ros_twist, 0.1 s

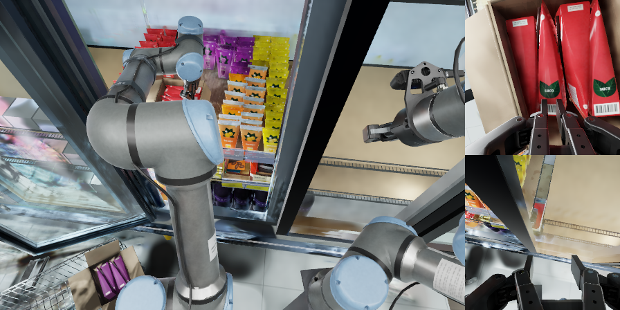R 261 -312 419, 47 -2 -88, -1 -100 2, 48. L 699 148 146, 2 14 -99, 91 -41 -3, 13. Camera -102 40 928, 56 -3 -83, -8 -100 -2

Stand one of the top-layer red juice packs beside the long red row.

right_twist: {linear: {x: 0.000, y: 0.000, z: 0.000}, angular: {x: 0.00, y: 0.00, z: 0.00}}
right_gripper: {position: 0.048}
left_twist: {linear: {x: 0.008, y: -0.002, z: -0.004}, angular: {x: 0.00, y: 0.00, z: 0.00}}
left_gripper: {position: 0.013}
